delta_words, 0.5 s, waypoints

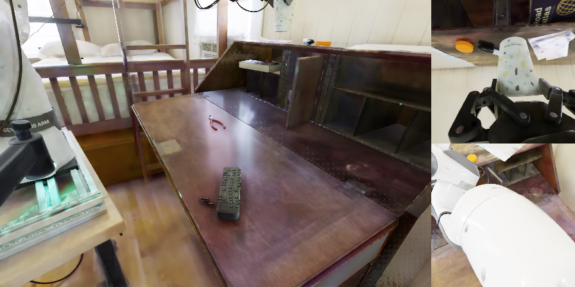R 245 -89 922, 76 57 30, -38 2 92, 80. Camera 296, 0 47 88, 100 0 0

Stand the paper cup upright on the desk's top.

R right 61 down 26 away 30 tipaway 1 tipleft 1 open 1
